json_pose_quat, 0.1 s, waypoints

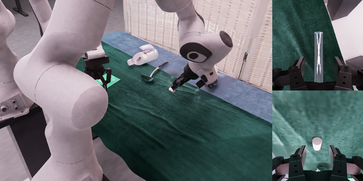R 578 -153 53, -1 54 -84, -100 0 1, 39. L 265 24 75, -8 -24 -97, -95 31 1, 47. Camera -159 -675 639, 55 60 -57, 74 -68 0
{"right": {"position": [0.578, -0.153, 0.053], "rotation": [0.195, -0.678, 0.680, 0.201], "gripper": 0.039}, "left": {"position": [0.265, 0.024, 0.075], "rotation": [0.105, 0.584, -0.802, 0.072], "gripper": 0.047}}

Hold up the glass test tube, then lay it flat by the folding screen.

{"right": {"position": [0.580, -0.153, 0.051], "rotation": [0.236, -0.666, 0.667, 0.237]}, "left": {"position": [0.266, 0.024, 0.075], "rotation": [0.104, 0.583, -0.802, 0.073]}}
